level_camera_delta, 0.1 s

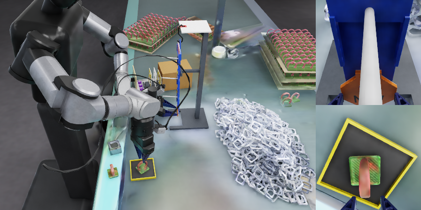R -71 886 742, 0 100 0, 60 0 -80, 27. L 79 898 1060, 94 34 4, 5 0 -100, 53. Camera 962, -1 63 78, 100 1 0

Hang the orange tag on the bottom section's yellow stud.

R500500500500500500501 L499506498500500500487
